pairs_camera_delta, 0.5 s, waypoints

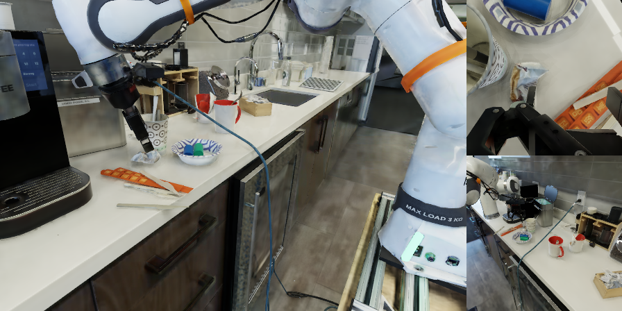R -219 -30 689, 26 81 52, 44 38 -81, 74. Camera 336, 5 -92 -40

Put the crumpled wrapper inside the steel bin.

position x=-39 y=-4 z=+32 rotation rx=-1.6 ry=-5.5 rz=+0.8 grip=-1
